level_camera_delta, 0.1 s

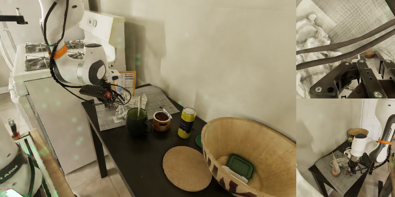R -199 494 688, 5 99 15, -95 0 31, 21. Camera 519, 3 53 85, 100 -5 0

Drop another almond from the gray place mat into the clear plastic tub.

R507495513499502498480
